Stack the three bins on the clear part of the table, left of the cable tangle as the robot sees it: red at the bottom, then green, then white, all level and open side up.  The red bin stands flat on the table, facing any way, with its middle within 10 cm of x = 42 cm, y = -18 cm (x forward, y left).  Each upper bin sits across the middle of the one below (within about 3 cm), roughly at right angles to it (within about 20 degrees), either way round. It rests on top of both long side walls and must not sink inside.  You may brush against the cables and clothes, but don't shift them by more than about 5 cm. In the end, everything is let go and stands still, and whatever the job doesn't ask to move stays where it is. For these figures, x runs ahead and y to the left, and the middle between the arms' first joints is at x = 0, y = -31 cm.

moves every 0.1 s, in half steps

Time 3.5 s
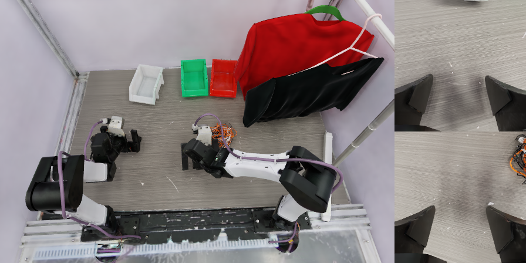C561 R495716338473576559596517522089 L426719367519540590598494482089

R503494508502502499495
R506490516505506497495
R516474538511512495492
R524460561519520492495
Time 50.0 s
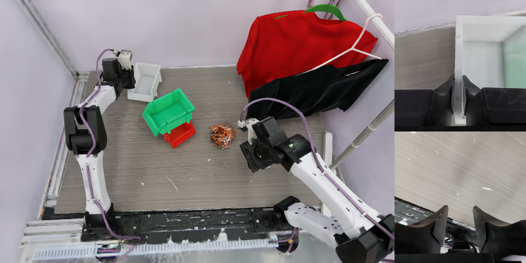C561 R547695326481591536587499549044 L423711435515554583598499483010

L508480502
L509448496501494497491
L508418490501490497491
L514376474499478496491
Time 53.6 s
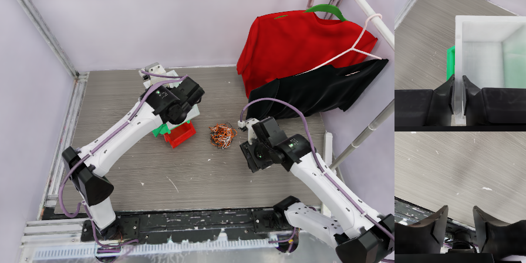C561 R547695326481591536587499549044 L464661365455552572585502552010

L504502502
L504502502
L504502502
L504502502
L504502502
L504502502
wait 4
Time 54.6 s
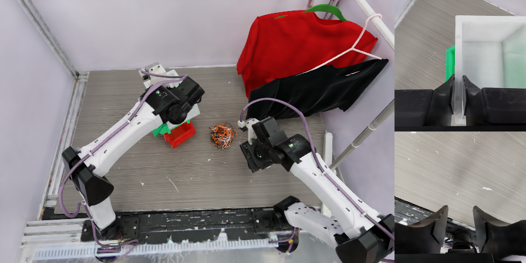C561 R547695326481591536587499549044 L464661365455552572585501552010

hold
L497506502
L493510507
L479520516
L470528523498500501491
L465534526
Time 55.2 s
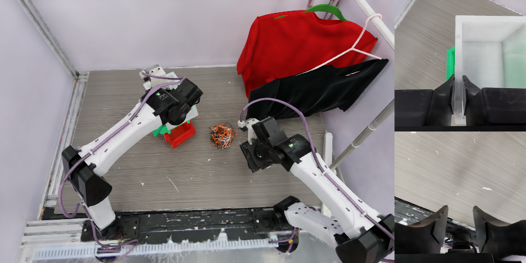C561 R547695326481591536587499549044 L462666367453552572585504553010

L472534526
L489534517501502494491
L502532511503502493491
L507524507503502493491
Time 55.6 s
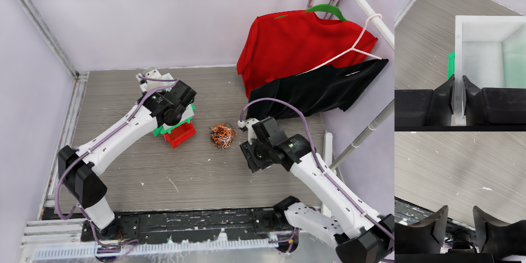C561 R547695326481591536587499549044 L459670369453551572584502553010

L504526502
L500522500496502498521
L498520497494502499521
L497518495493502500519
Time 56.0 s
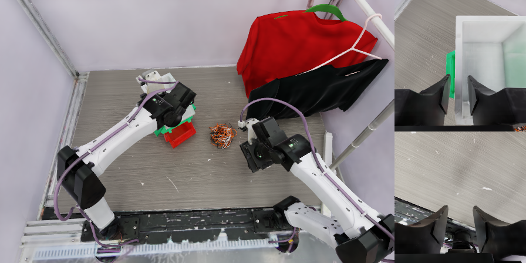C561 R547695326481591536587499549044 L459672370454551573584500553029

L498514497493502500500
L498512497493502500500
L498512497493502500500
L498512497494502502500
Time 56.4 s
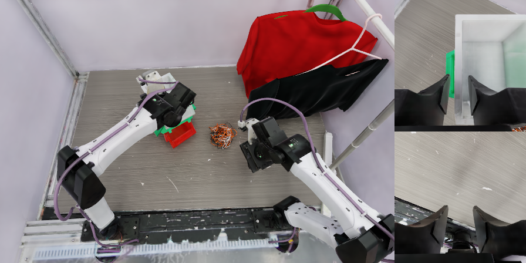C561 R547695326481591536587499549044 L460672370454551573585500553030

L498500494494502502506
L500490493496502501506
L504466488497502502510
L507444486498502501506
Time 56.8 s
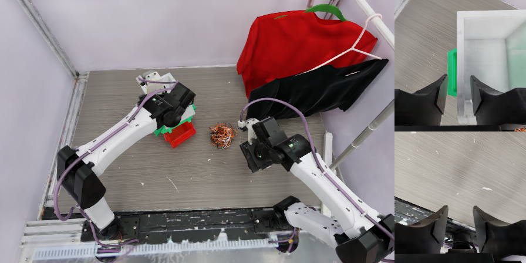C561 R547695326481591536587499549044 L459672369454553572585502553039

L516422477500508500510
L522418471500512500507
L529428454497516502511
L534430443498520504507
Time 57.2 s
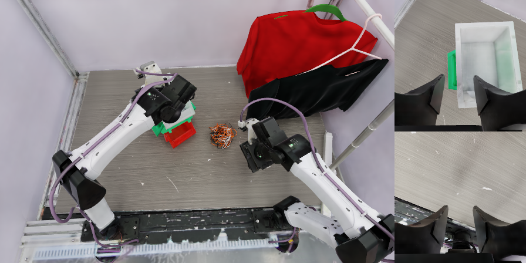C561 R547695326481591536587499549044 L462660366459552574587500549051

L528442448498516504505
L518454454498512504500
L506466472499506503500
L501476483
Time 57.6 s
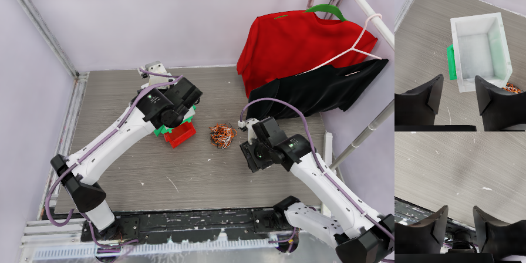C561 R547695326481591536587499549044 L466656361463553576590502543054

L498482489
L500482493
L500482493
L501482494
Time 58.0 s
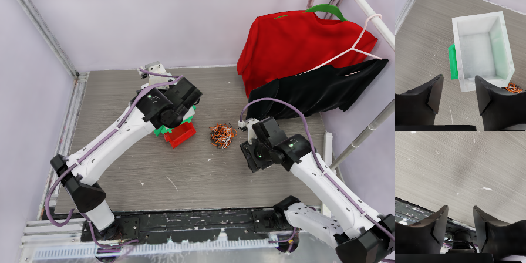C561 R547695326481591536587499549044 L465656360462553576590503543054

L501482494
L502484496
L501488497
L500494500
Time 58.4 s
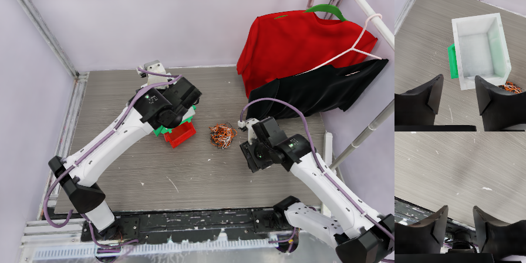C561 R547695326481591536587499549044 L466653359464553577591502542054

hold
hold
hold
hold
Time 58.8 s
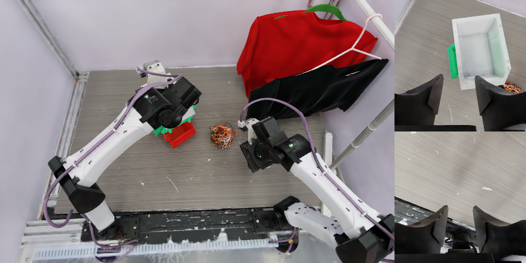C561 R547695326481591536587499549044 L465653359464553577591501542054

hold
hold
hold
L501504502
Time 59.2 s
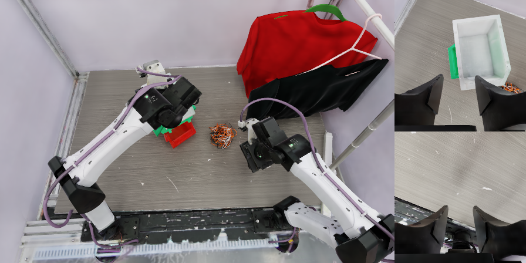C561 R547695326481591536587499549044 L465653359463552577590501543054

L501504502
L501504502
L501504502
L501504502
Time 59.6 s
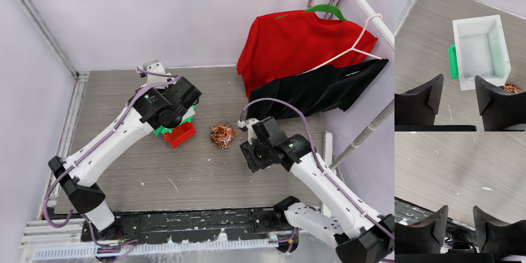C561 R547695326481591536587499549044 L465653359463552577590501543054

L501504502
L501504502
L501504502
hold
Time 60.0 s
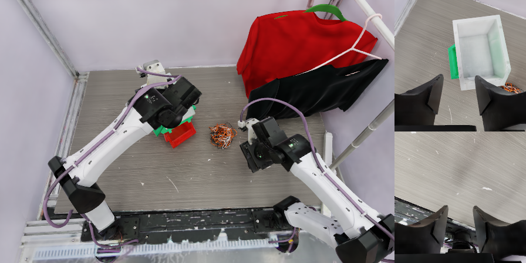C561 R547695326481591536587499549044 L465653359463552577590501543054

L501504502
hold
L501504502
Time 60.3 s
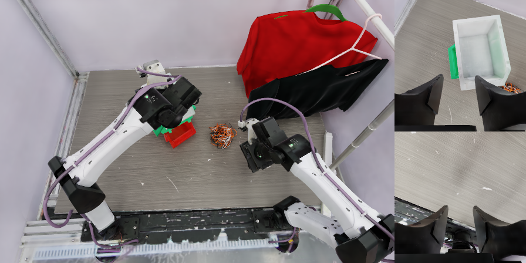C561 R547695326481591536587499549044 L465653359463552577590501543054

done
